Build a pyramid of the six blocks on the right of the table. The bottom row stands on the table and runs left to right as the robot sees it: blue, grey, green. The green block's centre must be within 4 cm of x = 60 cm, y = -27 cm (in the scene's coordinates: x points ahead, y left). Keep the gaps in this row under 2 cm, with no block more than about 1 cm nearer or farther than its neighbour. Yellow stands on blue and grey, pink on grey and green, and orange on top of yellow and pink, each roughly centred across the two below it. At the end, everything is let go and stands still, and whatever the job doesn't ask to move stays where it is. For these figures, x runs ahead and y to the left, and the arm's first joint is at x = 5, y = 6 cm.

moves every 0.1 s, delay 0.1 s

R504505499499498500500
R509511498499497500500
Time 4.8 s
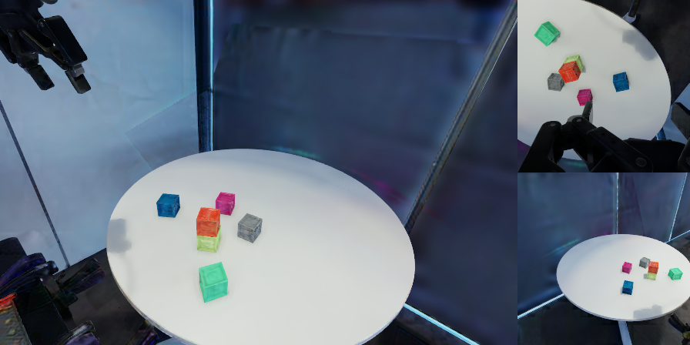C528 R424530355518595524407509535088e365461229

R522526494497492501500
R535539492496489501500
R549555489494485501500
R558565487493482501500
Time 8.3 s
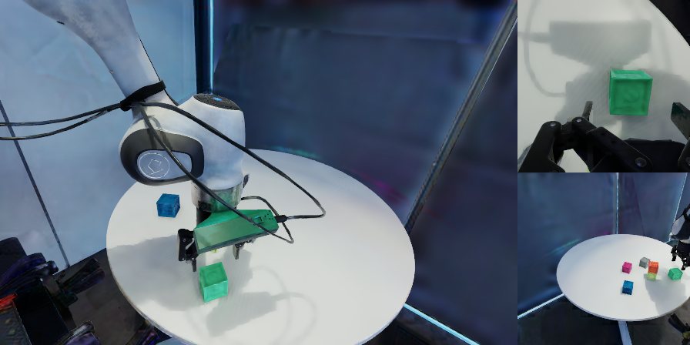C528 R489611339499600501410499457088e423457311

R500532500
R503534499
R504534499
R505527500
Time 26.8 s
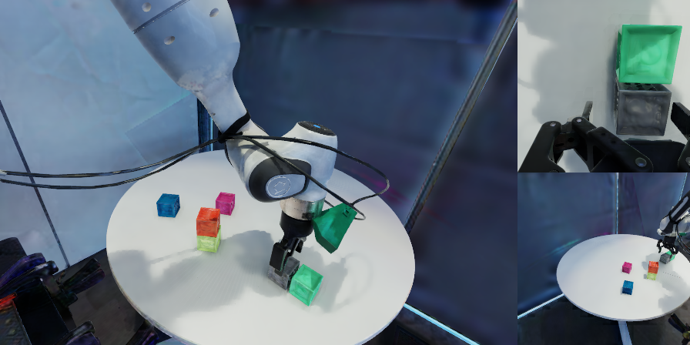C528 R533615352501600502441502419088e447476312

R436429522497490501500
R419442529496487502500
R408459532496486502500
R405471531496486502500
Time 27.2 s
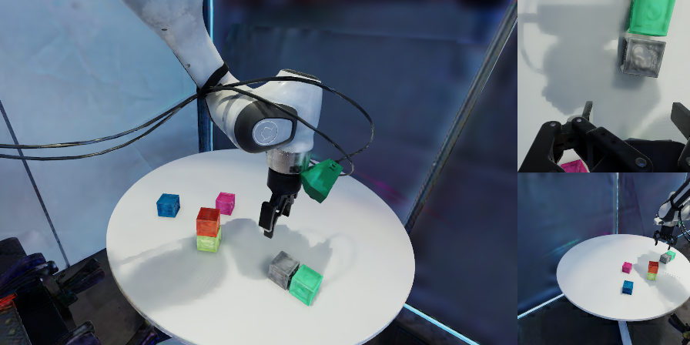C528 R517597365501600503453503412088e436465310

R406480530496487501500
R409485529496487500500
R413489529496487499500
R415492530497486499500
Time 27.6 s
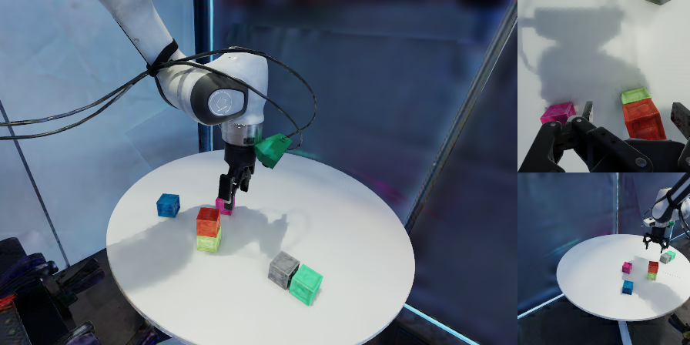C528 R491593379498600502468501405088e425458311

R418495532498486498500
R420498532498486498500
R422502533498487497500
R423506533498487497500
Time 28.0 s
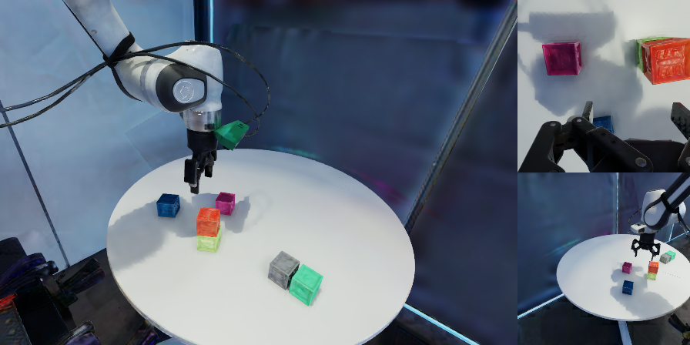C528 R469593391497600501482501402088e419456313

R429513530499488497500
R436520528499488497500
R456531519499492498500
R472539511498495498500
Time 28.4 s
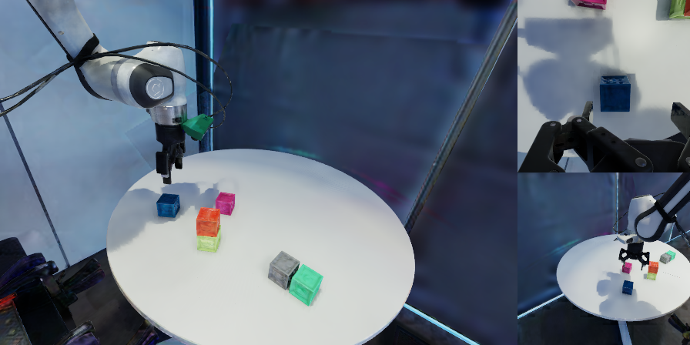C528 R444597403498600501498501400088e414457318

R489536503498498498500
R499529500
R503517500499501497500
R504508500499502497500
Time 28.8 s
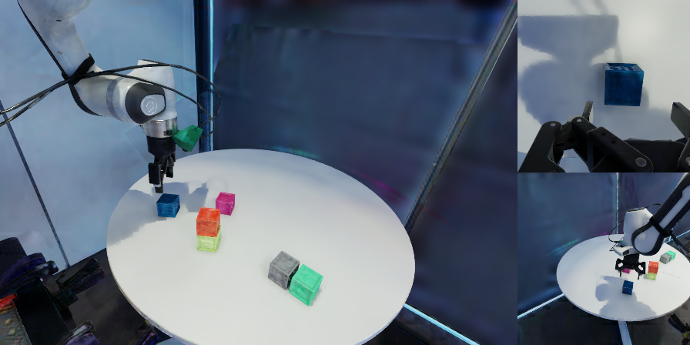C528 R440607404497600500501501400088e415461323

R505502500499502497500
R504500499499502497500
R504500498499501497500
R503501497498501497500
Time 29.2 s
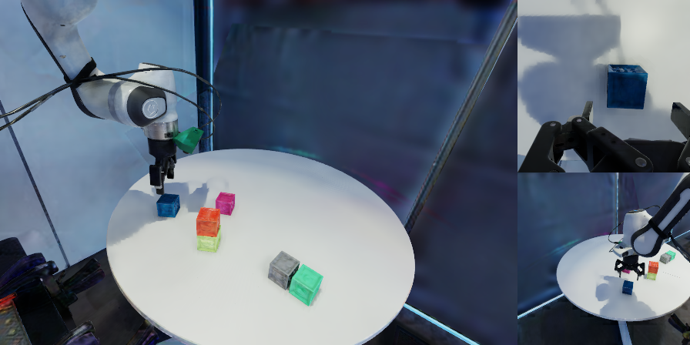C528 R441607405498600501500501400088e415462324

R502501497
R500501498
R499501498
hold
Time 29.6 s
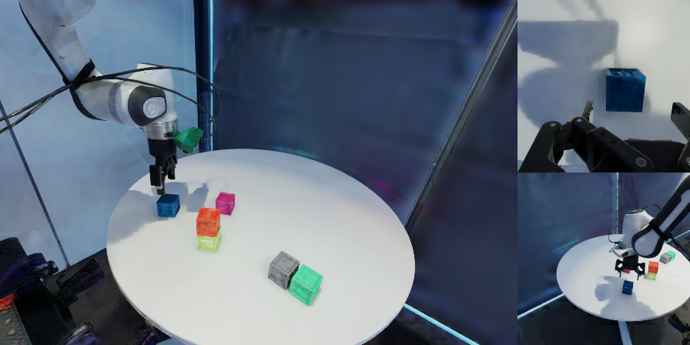C528 R441607405500600500500500400088e415462324

hold
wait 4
R500508500
R500517501
R500528502
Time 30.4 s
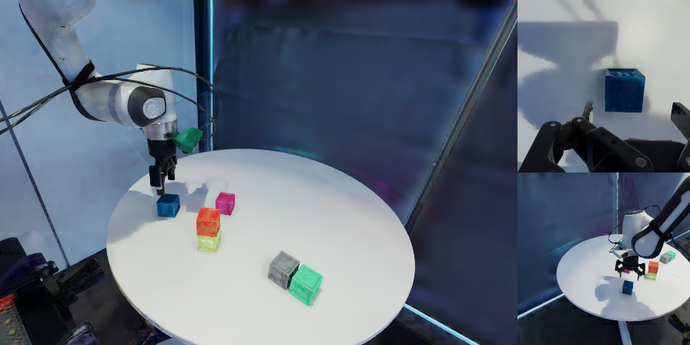C528 R441609404500600499500499400088e415463325

R501536505
R502539507
R503538508
R503530509
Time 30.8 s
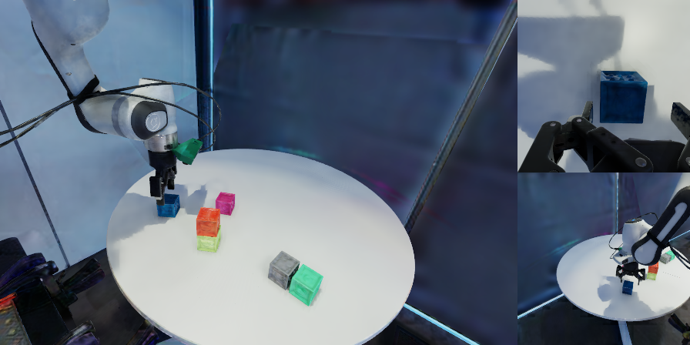C528 R441617403500600497500497400088e417467329

R503522509
R502513510503501500500
R502506509503501500500
R502502508
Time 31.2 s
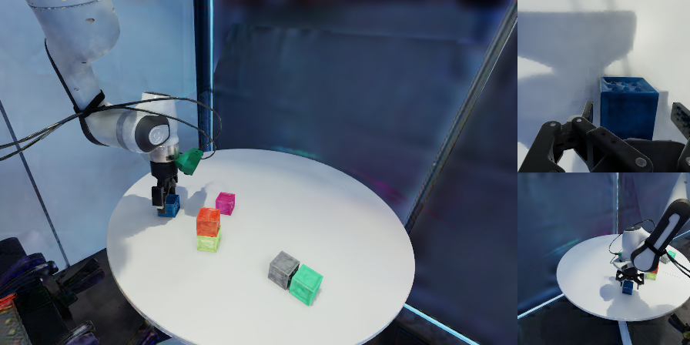C528 R441624403499600497500497400088e419471332

R502500507
R502500507503500500460
R501501506503500500460
R501501505502500500460
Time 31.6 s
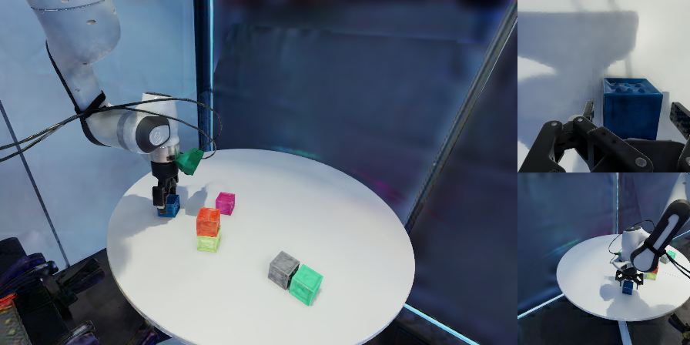C528 R441624404500600499500499400077e419472333

R500501503501500500460
R500501501501500500460
R500501501500500500460
R500494500500500500460
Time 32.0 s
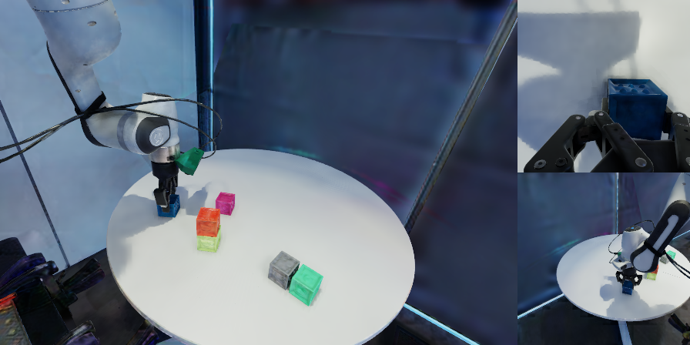C528 R441624405500600500500500400054e419472333

R500487500500500500460
R501467499500501500460
R501447498
R507424491499503501490
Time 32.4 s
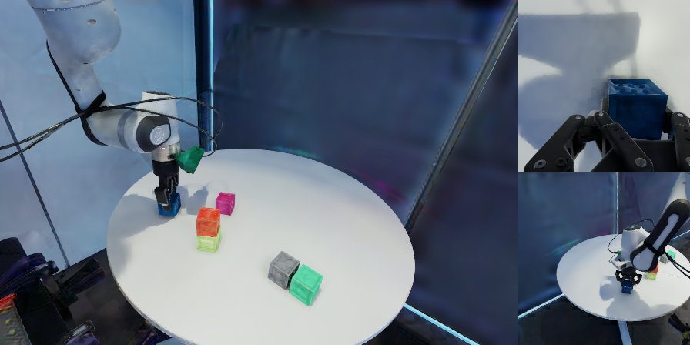C528 R443621407501600501499501400054e418469330

R512409482498504501490
R527411467498508501490
R538419454498510502490
R550439444498513502490
